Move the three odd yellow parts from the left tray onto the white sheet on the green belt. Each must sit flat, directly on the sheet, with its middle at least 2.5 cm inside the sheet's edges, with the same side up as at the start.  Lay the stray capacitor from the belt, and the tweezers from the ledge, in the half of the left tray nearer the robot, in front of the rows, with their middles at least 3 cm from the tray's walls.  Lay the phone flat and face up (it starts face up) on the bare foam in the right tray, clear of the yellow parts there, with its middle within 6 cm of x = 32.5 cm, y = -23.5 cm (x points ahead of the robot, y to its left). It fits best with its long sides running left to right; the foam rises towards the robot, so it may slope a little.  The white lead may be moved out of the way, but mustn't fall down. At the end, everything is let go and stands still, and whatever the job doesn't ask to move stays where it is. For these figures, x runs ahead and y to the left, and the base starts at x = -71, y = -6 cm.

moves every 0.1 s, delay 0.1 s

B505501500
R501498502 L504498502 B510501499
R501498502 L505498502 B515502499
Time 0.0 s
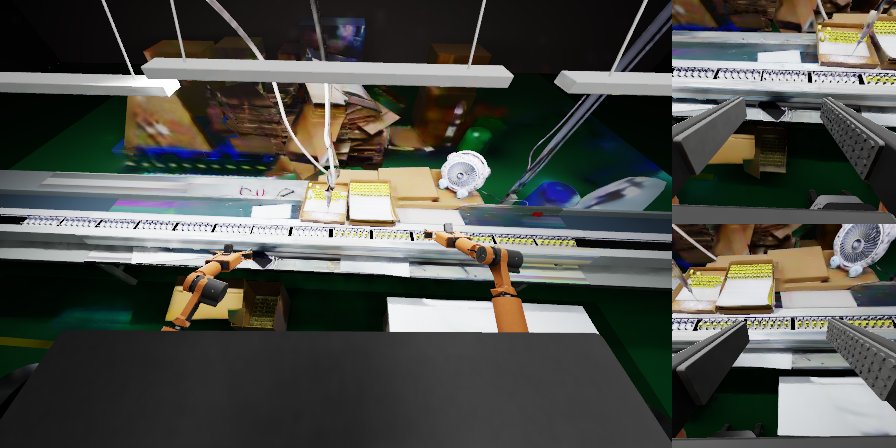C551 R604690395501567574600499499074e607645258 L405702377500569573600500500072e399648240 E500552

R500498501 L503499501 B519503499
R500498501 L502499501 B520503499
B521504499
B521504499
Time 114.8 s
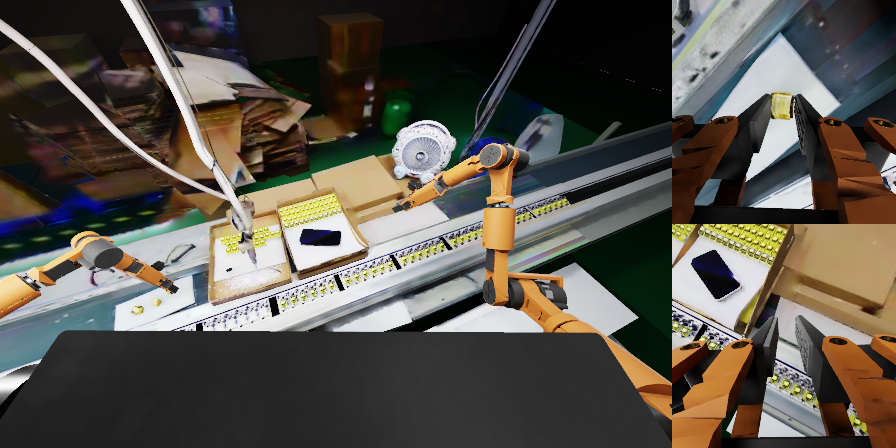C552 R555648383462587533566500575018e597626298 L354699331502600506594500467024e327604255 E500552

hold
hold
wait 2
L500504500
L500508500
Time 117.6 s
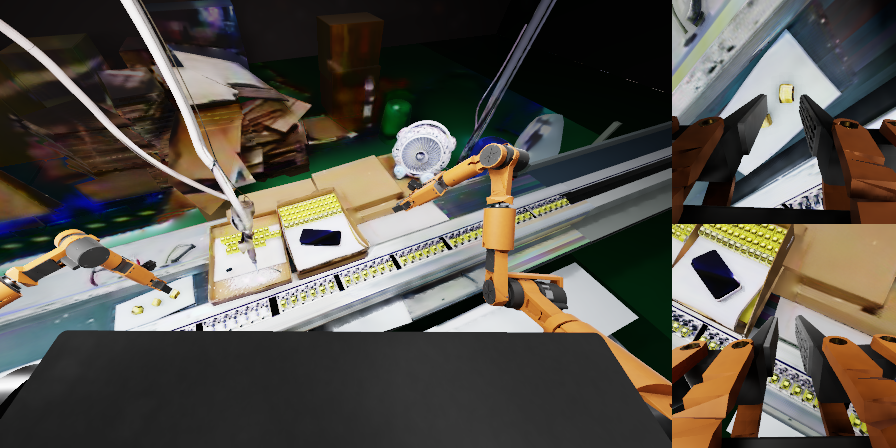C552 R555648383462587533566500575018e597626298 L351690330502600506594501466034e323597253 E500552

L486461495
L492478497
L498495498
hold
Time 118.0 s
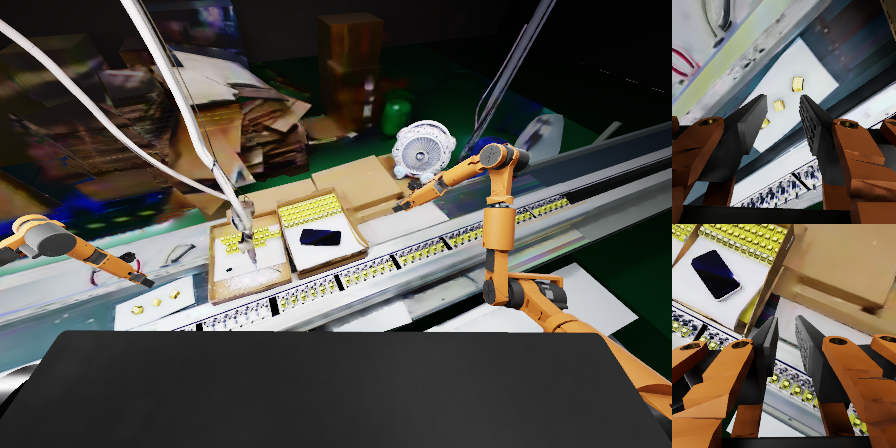C552 R555648383462587533566500575018e597626298 L346679329501600507594501467034e319588252 E500552

hold
hold
hold
hold
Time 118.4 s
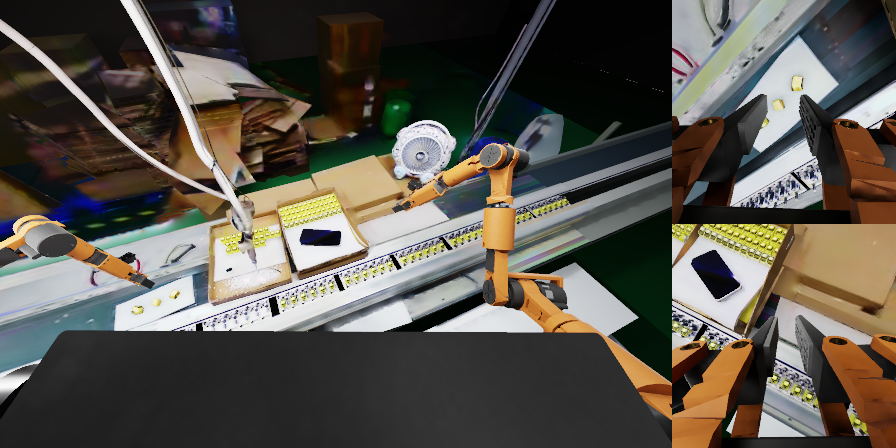C552 R555648383462587533566500575018e597626298 L346679329501600507594501467034e319588252 E500552

hold
hold
hold
hold
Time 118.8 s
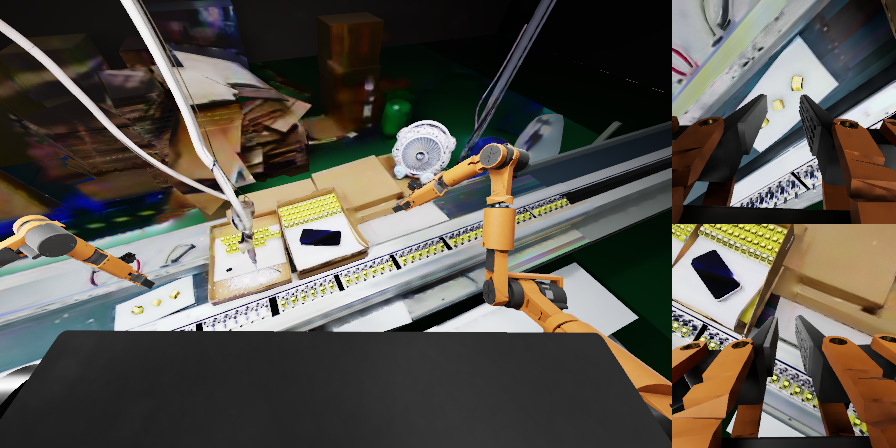C552 R555648383462587533566500575018e597626298 L346679329501600507594501467034e319588252 E500552

hold
hold
hold
hold
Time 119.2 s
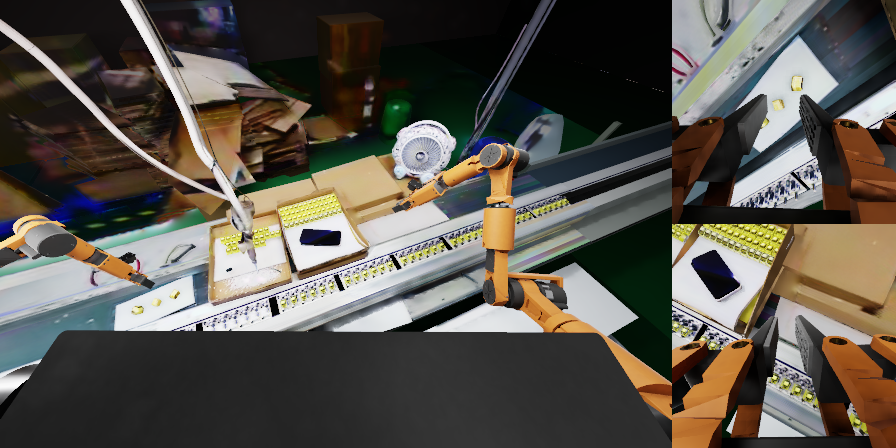C552 R555648383462587533566500575018e597626298 L346679329501600506594501467034e319588252 E500552

done
